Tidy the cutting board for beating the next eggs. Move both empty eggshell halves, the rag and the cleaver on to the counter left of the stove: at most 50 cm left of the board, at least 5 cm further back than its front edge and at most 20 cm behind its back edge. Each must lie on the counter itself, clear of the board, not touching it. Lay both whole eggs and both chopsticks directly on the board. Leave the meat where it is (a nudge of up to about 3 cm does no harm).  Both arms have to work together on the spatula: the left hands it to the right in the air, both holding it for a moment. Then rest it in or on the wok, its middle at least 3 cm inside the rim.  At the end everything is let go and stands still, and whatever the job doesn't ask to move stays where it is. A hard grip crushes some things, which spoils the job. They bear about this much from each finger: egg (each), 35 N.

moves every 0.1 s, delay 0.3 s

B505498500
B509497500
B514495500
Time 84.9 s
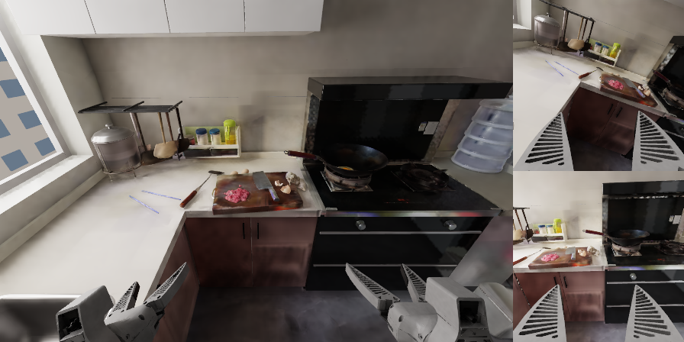C530 R569611332498535594600504500119e551562170 L443617330499538593593467514119e459562169 E500530

B518493500
B520491500
B520491500
B520490500
B520491500
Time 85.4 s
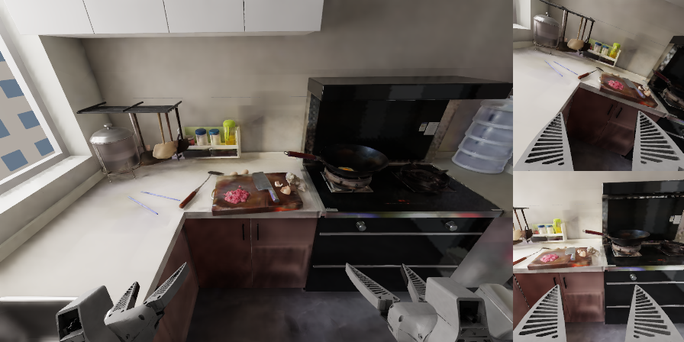C530 R563609329500535594600504499119e543560167 L437615329501538593593467513119e451560168 E500530

B520491500
B521491500
B521490500
B521490500
B521490500
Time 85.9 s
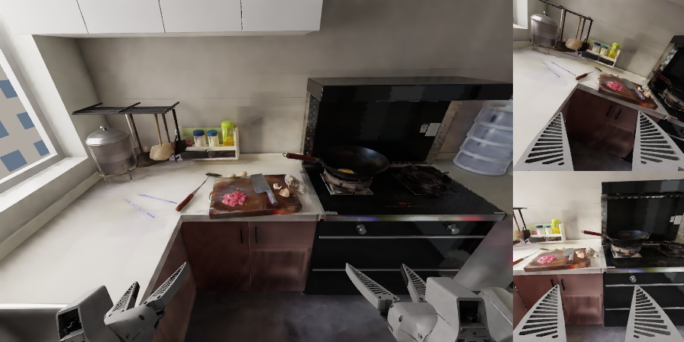C530 R567610328498535594600504500119e549562166 L441616327500538593593467514119e457562166 E500530

B521490500
B520491500
B520491500
B520491500
B520491500
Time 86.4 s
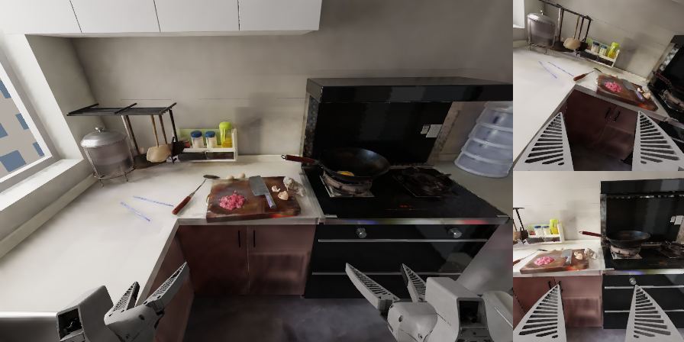C530 R569612330498535594600504501119e552563168 L443618328499538593593467514119e460563167 E500530

B521490500
B521490500
B521490500
B521490500
B521491500
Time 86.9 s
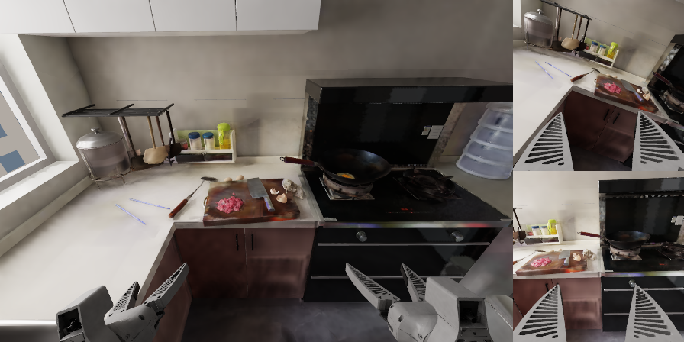C530 R569611331498535594600504500119e551562169 L443617330500538593593467514119e459563169 E500530

B520491500
B520491500
B520491500
B520490500
B521490500
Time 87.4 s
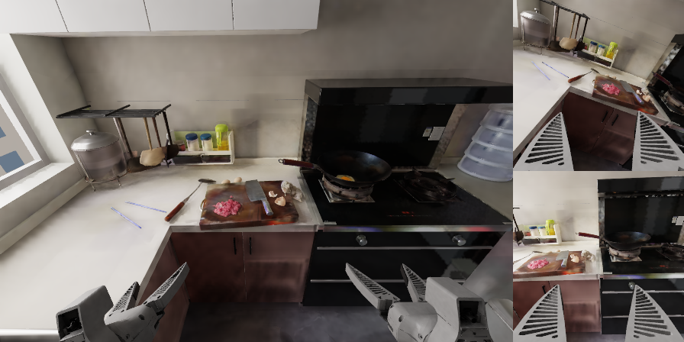C530 R572613329498535594600504501119e554564167 L445618327499538593593467514119e462564166 E500530

B521490500
B521490500
B521491500
B520491500
B520491500
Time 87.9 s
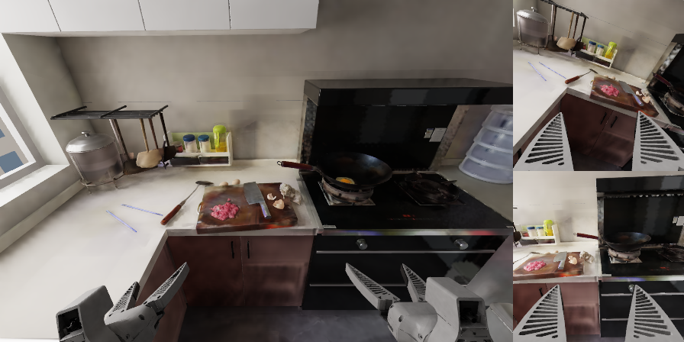C530 R570616330498535594600504500119e552567168 L444622328499538593593467514119e460567167 E500530

B520491500
B520490500
B521490500
B521490500
B521490500
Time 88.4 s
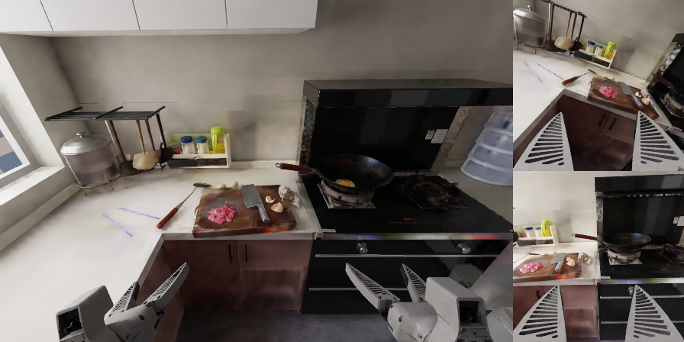C529 R568610330499535594600504499119e549561168 L442616330501538593593467513119e457562168 E500530

B521491500
B521491500
B520491500
B520491500
B520490500
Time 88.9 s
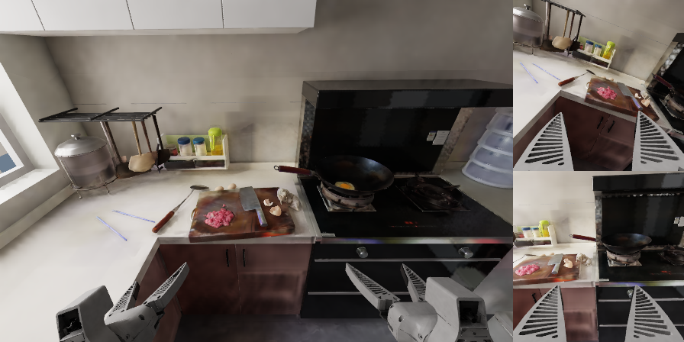C530 R571612330498535594600504501119e554563168 L445617328499538593593467514119e462563167 E500530

B520490500
B521490500
B521491500
B521491500
B521491500
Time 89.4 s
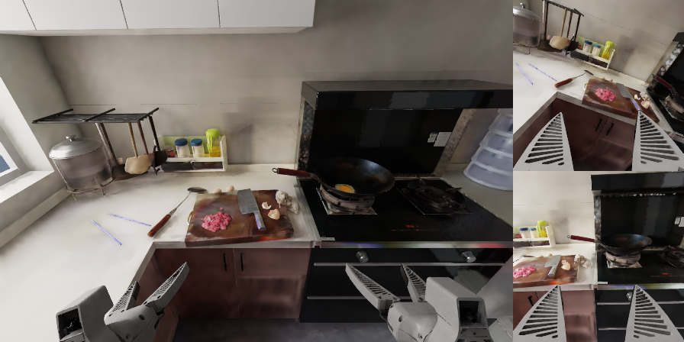C530 R568609329499535594600504499119e549560167 L442614328500538593593467513119e457560167 E500530

B520491500
B520490500
B520490500
B520490500
B521490500
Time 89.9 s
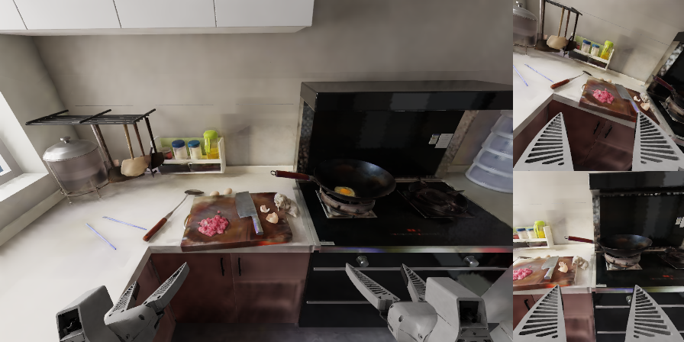C530 R567614327499535594600504500119e548565165 L441620326500538593593467513119e456566165 E500530

B521491500
B521491500
B521491500
B521491500
B520490500
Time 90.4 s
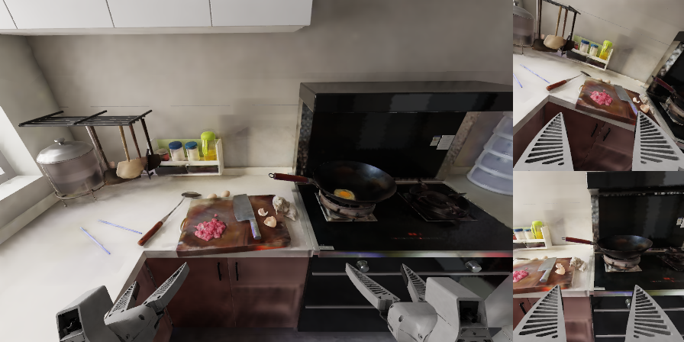C530 R572613327498535594600504500119e553564165 L446619326500538593593467514119e461564165 E500530

B520490500
B520490500
B520490500
B521491500
B521491500
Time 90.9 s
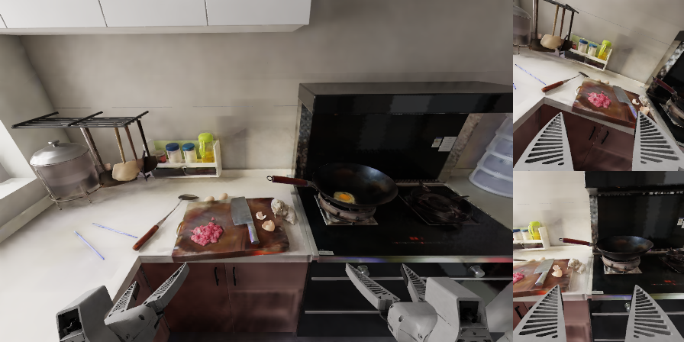C530 R570607333498535594600504500119e552558171 L444613331500538593593467514119e460558170 E500530

B521491500
B521491500
B520490500
B520490500
B520490500
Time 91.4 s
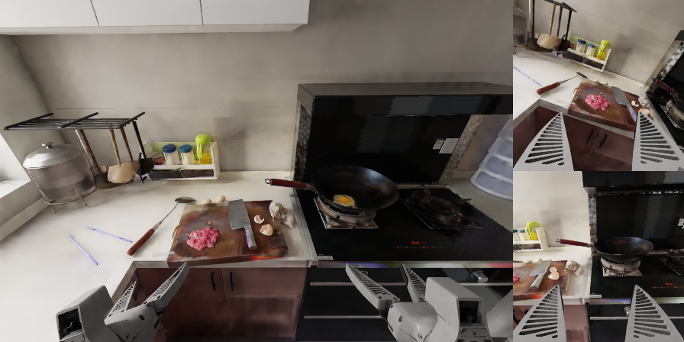C530 R568606328498535594600504500119e550557165 L441612326500538593593467514119e458557165 E500530

B520491500
B521491500
B521491500
B521491500
B521490500
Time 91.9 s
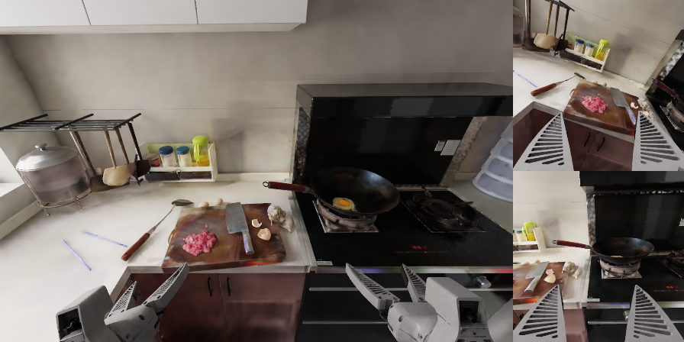C530 R566608332498535594600504501119e549559170 L440614330499538593593467514119e457559169 E500530

B520490500
B520490500
B520490500
B520491500
B521491500
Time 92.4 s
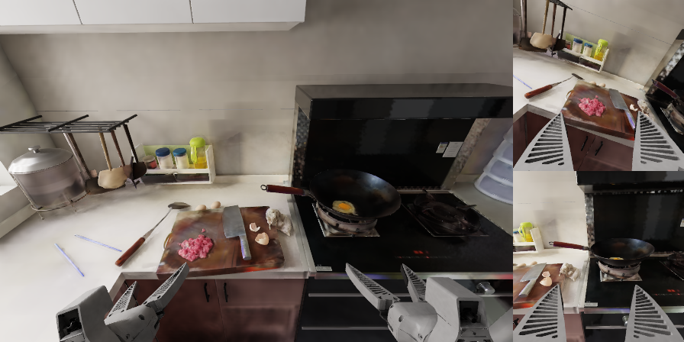C529 R568610329499535594600504500119e549561167 L442616328500538593593467513119e457561167 E500530

B521491500
B521491500
B521490500
B521490500
B520490500
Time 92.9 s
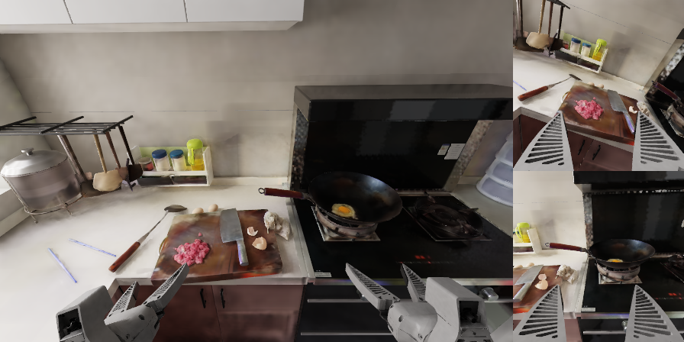C530 R568610329499535594600504500119e549561167 L442616328500538593593467513119e457562167 E500530

B520490500
B520491500
B520491500
B521491500
B521491500
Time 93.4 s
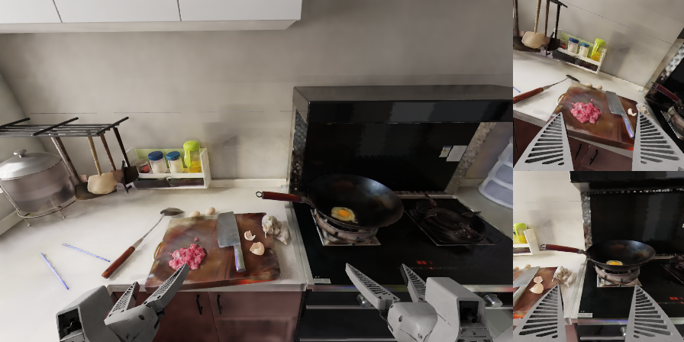C530 R568612328498535594600504500119e550563166 L442618326500538593593467514119e458563165 E500530

B521490500
B521490500
B520490500
B520491500
B520491500
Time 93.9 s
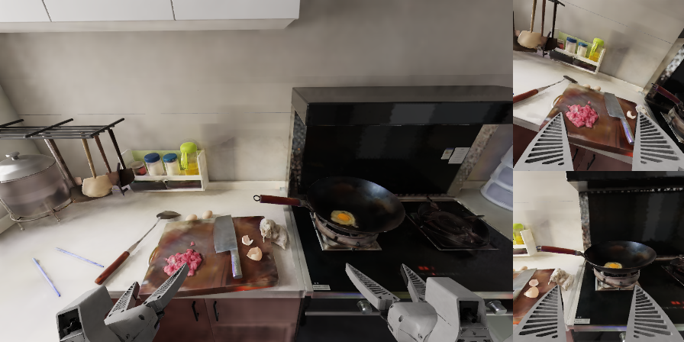C530 R572612332498535594600504500119e554563170 L446618331500538593593467514119e462564170 E500530

B520491500
B521491500
B521490500
B521490500
B516492500
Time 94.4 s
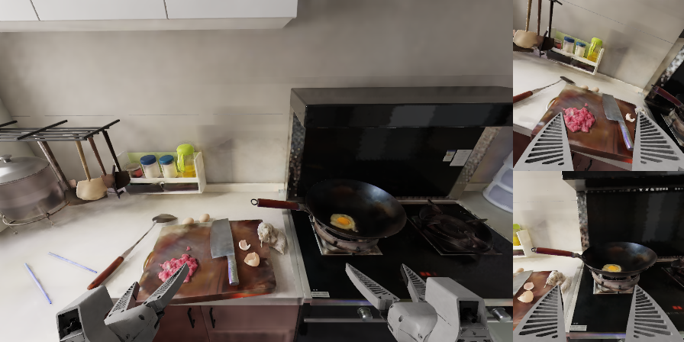C529 R570611331499535594600504499119e550562169 L444616330500538593593467513119e458562169 E500530

B511494500
B507496500
hold
hold
hold
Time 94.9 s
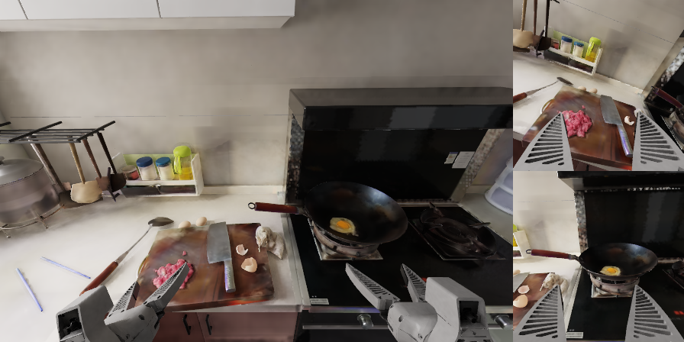C530 R569611330499535594600504500119e551563168 L443617329500538593593467514119e459563168 E500531

hold
E543607
E543607
E521567
E500516
hold
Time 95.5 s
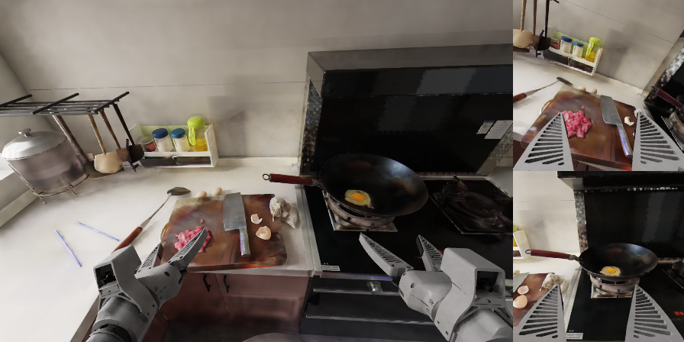C537 R578612326504535594600504494119e551563165 L452617332505538592594467508119e459563170 E504539

hold
L511504506498505503500
L522508512497509506500
L529508517497512508491e457535523
L531508518497513508491e454538530
L534507518497514508491
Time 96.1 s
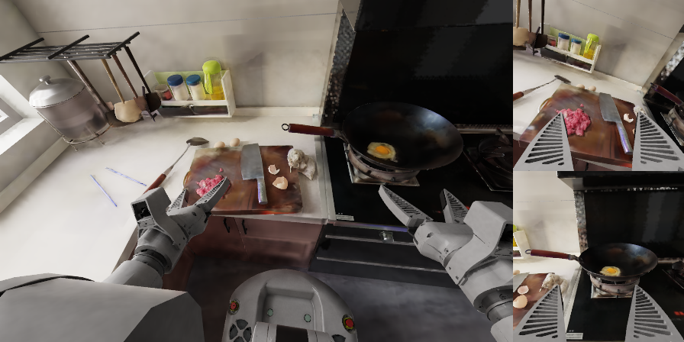C550 R582606324509535593599504489119e546557165 L458613337511540591595468502119e453559176 E509550

L533507518497513508496
L531508518498513509492
L530508519498513509494
L530511518497511508492
L529511518497509508495
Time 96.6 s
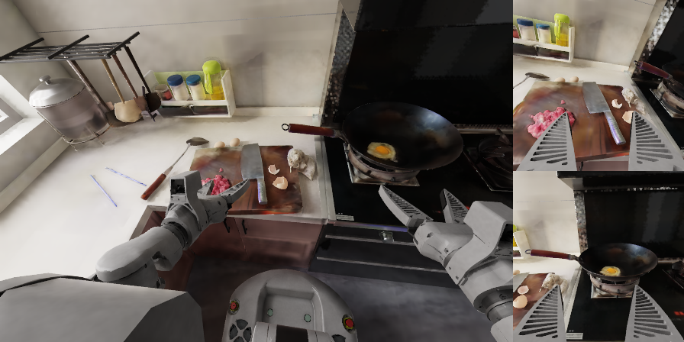C550 R582606324509535593599504489119e546557165 L474620345525550583597482482103e436580193 E509550

L528511517498504506492
L527512517499501505495
L527514516499499505492
L526515516499499505495
L524513514499499504492e515513531
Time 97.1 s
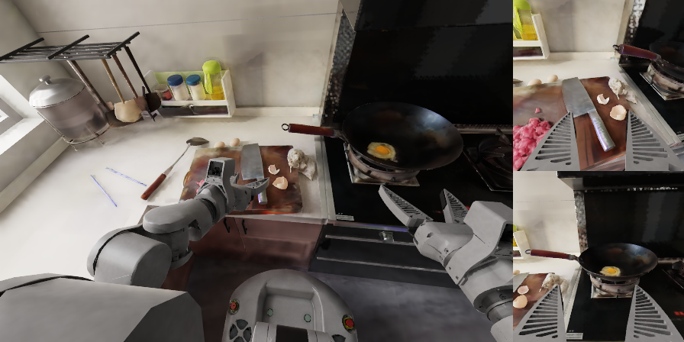C550 R578607319511535593599504487119e539558161 L487627349532558575594491466088e425596216 E509550

L520511512499499503495
L518509509499500502500
L510505505
L507504505499500502495
L508506504499500502495
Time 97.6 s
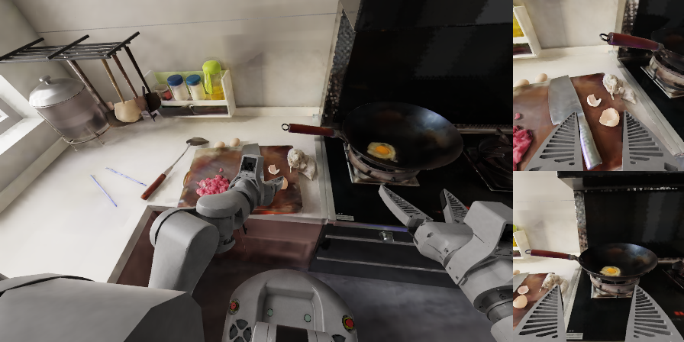C550 R578607319511535593599504487119e539558161 L499634355527561574595497468076e433603229 E509550

L509505505
L507504504
L506502504500499501500
L505502503
L505502503
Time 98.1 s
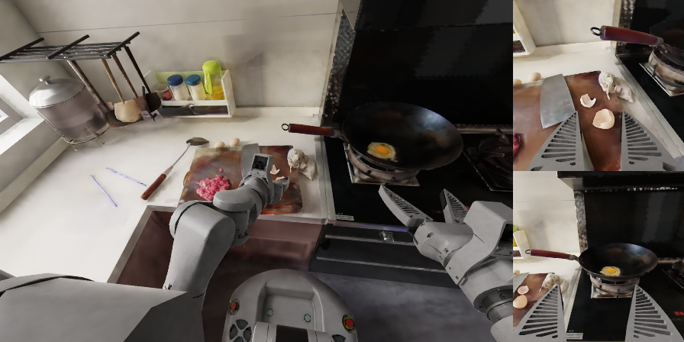C550 R578607319511535593599504487119e539558161 L503637357526563573594499467070e437605234 E509550

L504503503
L504502503500500501500
L503501502
hold
hold
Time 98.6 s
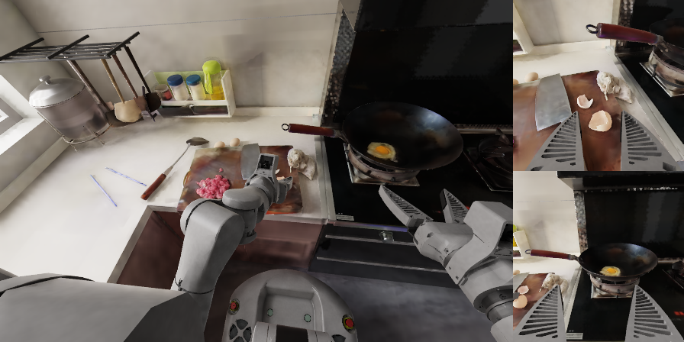C550 R578607319511535593599504487119e539558161 L506639358525564573595500468070e439605236 E509550

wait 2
L501512505
L502524509
L502529511
L501528510
L501523508
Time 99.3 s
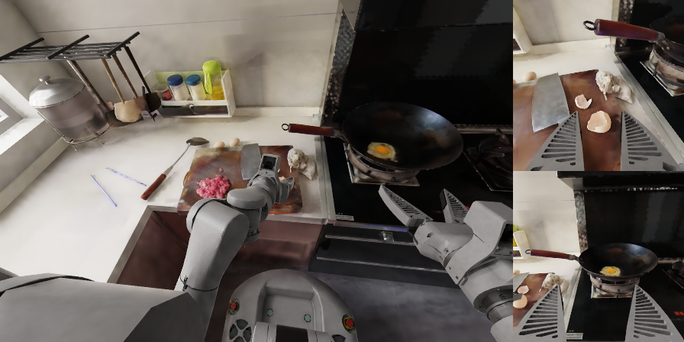C550 R578607319511535593599504487119e539558161 L507642359524564573595500468070e439605237 E509550

L501518507
L500509505500499500495
L499502503500499500495
L499499502500499500495
L498500501500500500495
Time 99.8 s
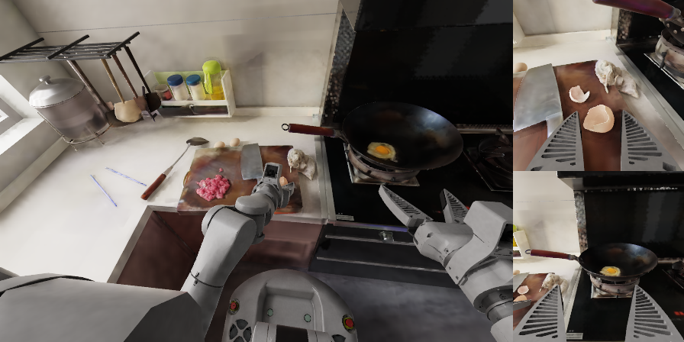C550 R578607319511535593599504487119e539558161 L508654363524564573595500468069e437605237 E509550

L499500500500500500495
L499500500500500500495
L500500500500500500495
L500500500500500500495
L500500500500500500495
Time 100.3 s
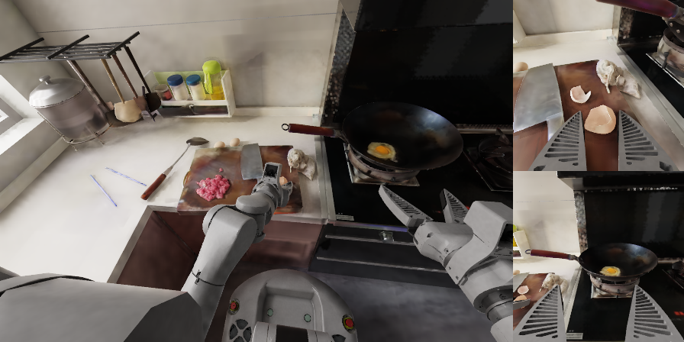C550 R578607319511535593599504487119e539558161 L508654363524564573595500469058e438605238 E509550

L500500500500500500495
L500500500500500500495
L500500500500500500495
L500500500500500500508
L500488499
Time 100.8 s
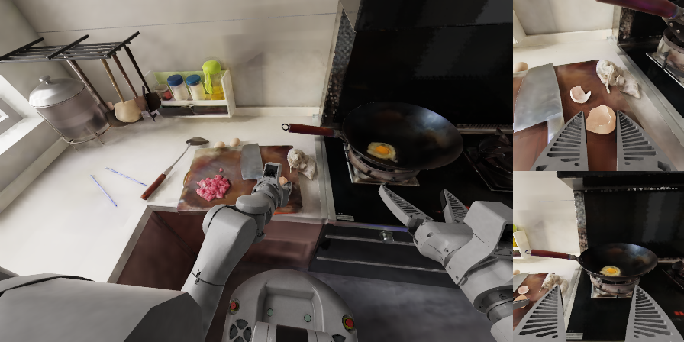C550 R578607319511535593599504487119e539558161 L508654363524564573595500469052e438605238 E509550

L499476498
L500462498
L501455497
L502470499
L503488501
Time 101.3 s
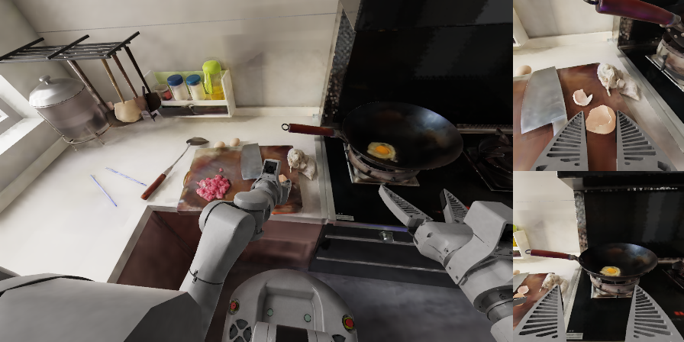C550 R578607319511535593599504487119e539558161 L507648363523565573595501469052e439605238 E509550

L502498500
L502498499
L502499499
L502499499
L502499499
L502499500
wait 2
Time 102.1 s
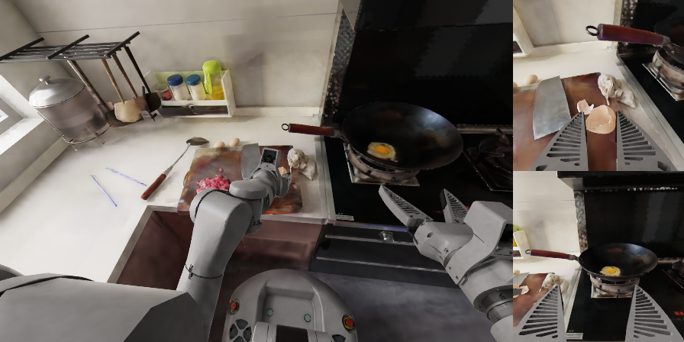C550 R578607319511535593599504487119e539558161 L507639362523564573595501469052e442606241 E509550

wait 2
L487501504500499500500
L474502509500497500500
L466502512500496500500
L467502511500497500500
L466502512500497500500
L466502512500496500500
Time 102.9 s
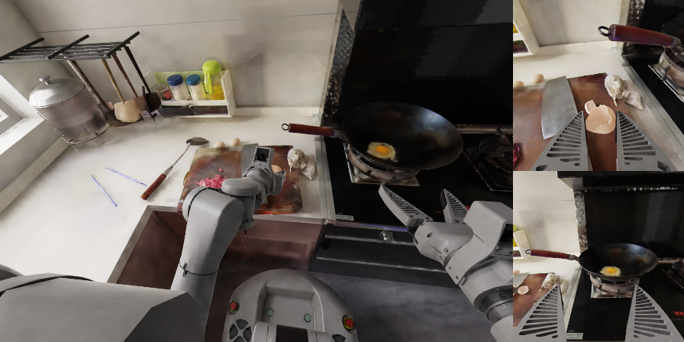C550 R578607319511535593599504487119e539558161 L501639365522564574596500471052e440606241 E509550

L467502512500496500500
L468502512500497500500
L467502513500497501500
L466502513500497501500
L466503513500496500500
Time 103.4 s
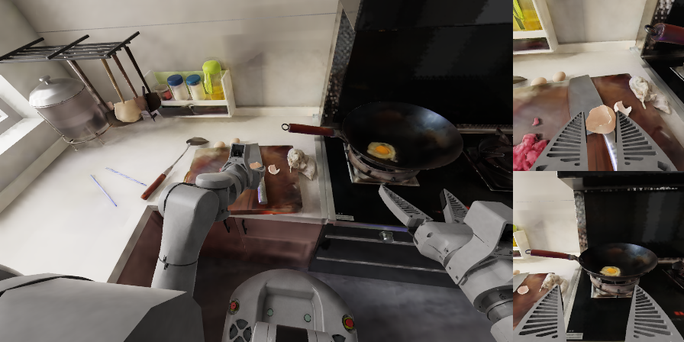C550 R578607319511535593599504487119e539558161 L484640371517564575598500478052e435605240 E509550

L466503512500496500500
L467502513501497500500e484496503
L467501514501497500500e482495505
L464502514500496501500
L464501514500496501500
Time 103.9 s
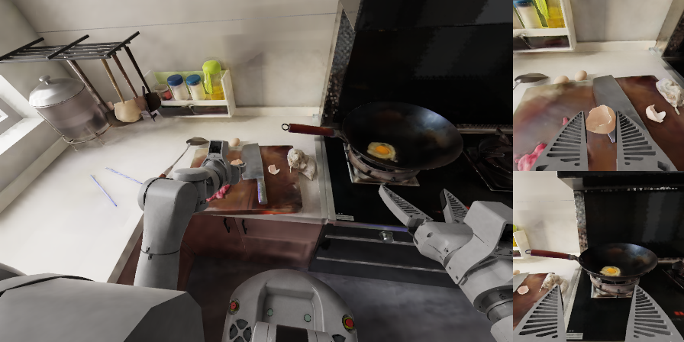C550 R578607319511535593599504487119e539558161 L467641377512564575599500484052e430604242 E509550

L466501514500496500500
L466501514500496500500
L466501514501497500500
L466501514501497500500e484494506
L465501514500496501500
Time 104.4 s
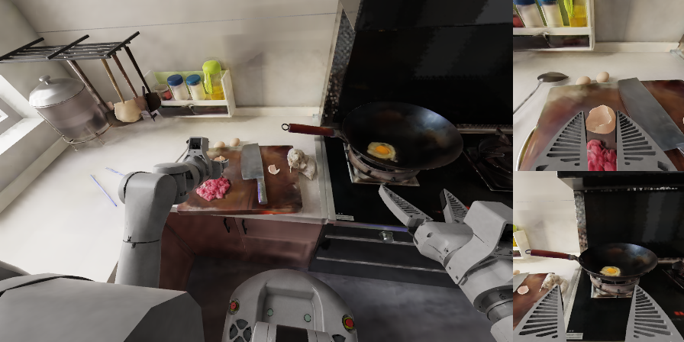C550 R578607319511535593599504487119e539558161 L451642383508565576600500490052e424603244 E509550

L463500515500496501500
L464500514501496500500
L465501514501496500500
L466501514500496500500
L465500515500497500500e483491509
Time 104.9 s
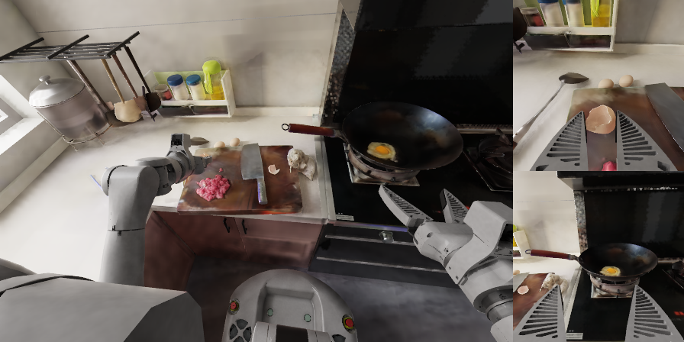C550 R578607319511535593599504487119e539558161 L435643389503565576600500496052e419600247 E509550

L465499515501497501500e482490509
L461500514501496502500
L463500514501496500500
L464500514500496500500
L464499514500496500500
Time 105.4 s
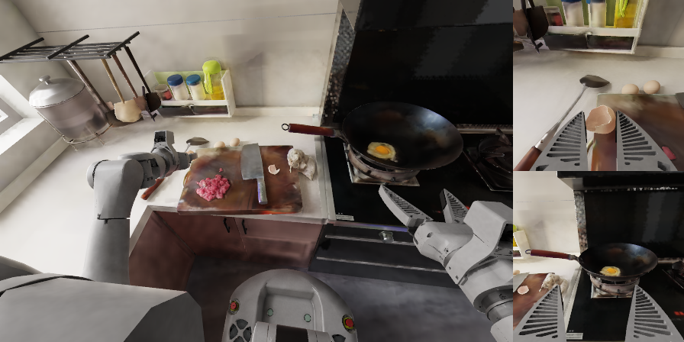C550 R578607319511535593599504487119e539558161 L417645397498564576600500503052e412597252 E509550

L463498515501496500500
L463499515501496501500
L463499514501496501500
L461498514501496501500e486487512
L460499514500496501500e485485513
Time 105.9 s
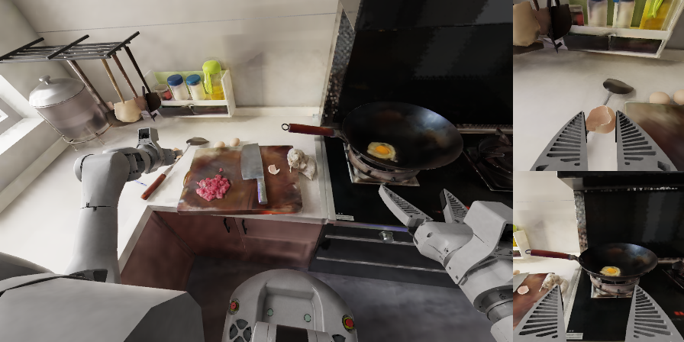C550 R578607319511535593599504487119e539558161 L402646402493565576600499509052e408594257 E509550

L461500514500496501500
L464500515501497500500
L464502514501497500500
L462504514501496501500
L464508513500496501500
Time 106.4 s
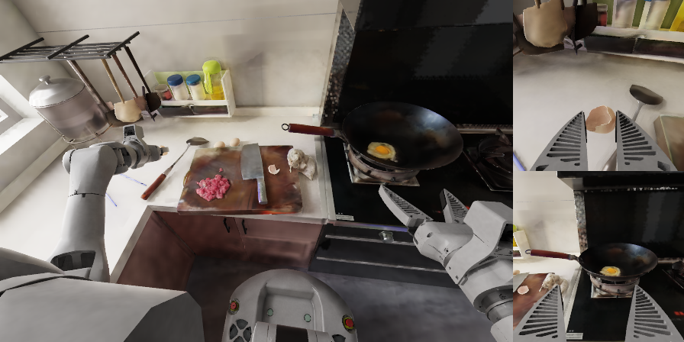C550 R578607319511535593599504487119e539558161 L384647409488565575599500516052e403588263 E509550

L467510512500496501500
L477505509501497501500
L484507506
L487512505500499501500
L486514504
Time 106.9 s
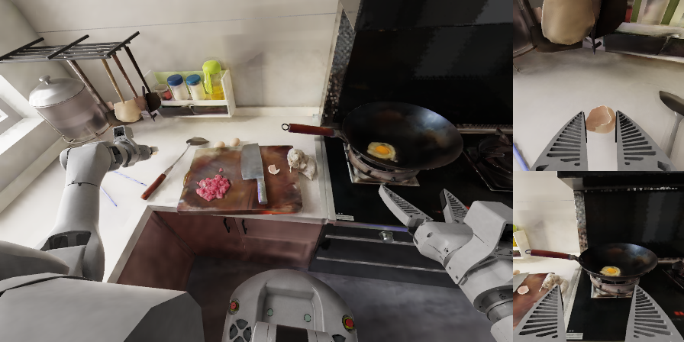C550 R578607319511535593599504487119e539558161 L368652415484565575598499522052e400583271 E509550

L489509504
L492507502
L495507501
L496506501
L497505501
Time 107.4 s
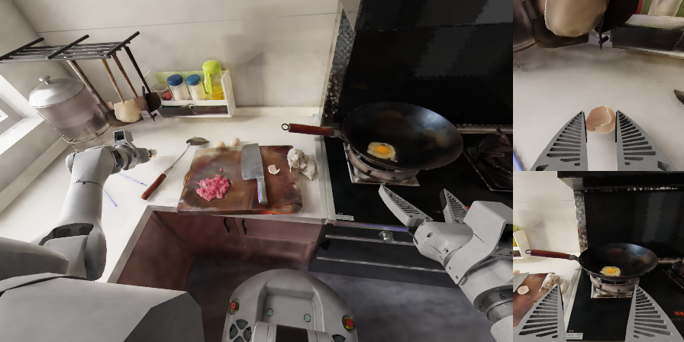C550 R578607319511535593599504487119e539558161 L363657417483565574597499523052e400581275 E509550

L498505500
L498506500
L498506500
L498505500
L498502501501500501518
